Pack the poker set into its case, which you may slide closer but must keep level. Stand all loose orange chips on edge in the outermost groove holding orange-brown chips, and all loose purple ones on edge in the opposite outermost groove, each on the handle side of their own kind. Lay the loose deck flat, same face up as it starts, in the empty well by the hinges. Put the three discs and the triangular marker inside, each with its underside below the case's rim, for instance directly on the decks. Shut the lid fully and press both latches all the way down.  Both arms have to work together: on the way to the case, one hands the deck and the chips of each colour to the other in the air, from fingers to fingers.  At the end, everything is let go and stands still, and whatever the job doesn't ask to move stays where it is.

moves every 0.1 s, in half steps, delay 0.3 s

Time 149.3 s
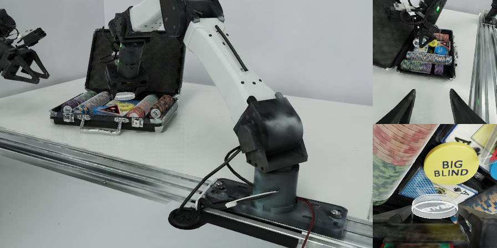C518 R457566514478582553408500461059 L404550501582557494492501400061

hold
R502502497
R502504497
R502502497
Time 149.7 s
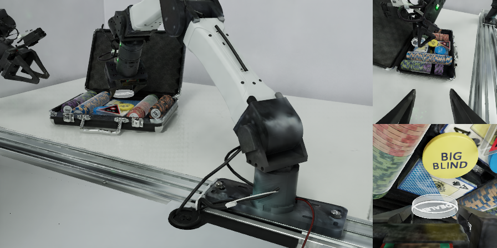C518 R456565515477581554408500461059 L404550501582557494492501400062

R502502497
R504502497
R504502497
R502502497
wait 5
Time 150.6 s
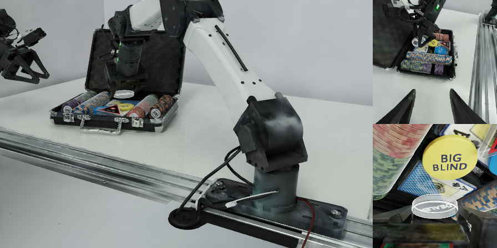C518 R456565514477581554408500461059 L404550501582557494492501400061

R500504500 L506494510503496504500
R500506500 L512488520503490506500
R501512498 L524474543507476516500
R501518498 L535460568513466521500
R501520498 L531458568516468516500
R501524498 L530456581518458517500
R501526498 L529460587516452520500
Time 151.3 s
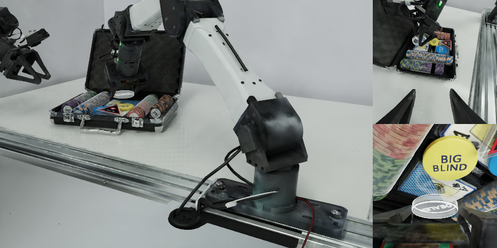C518 R456565514477581554408500461059 L407549502578562496495500400061

R501524498 L526464572515460518500
R501524498 L531454584518458517500
R501522498 L527454591519452520500
R501520498 L523456573517462514500
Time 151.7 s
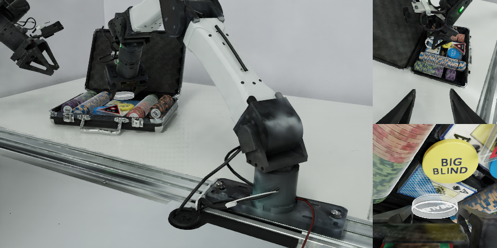C518 R456566514477581554408500461059 L411545509572569509507506400062

R501520498 L524454575517462514500
R501518498 L519458577515460513500
R501518498500500500514 L525454583515460515500
R501518498500500500510 L528452585513462514500
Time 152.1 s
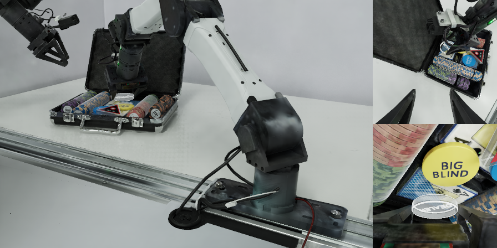C518 R456567514477581554408500461059 L416540519562575524522513403062

R501510498500500500507 L519456580510466510500
R501498498 L517458576509470509500
R500482500 L512464569504476505500
R500470500 L511464566503480502500
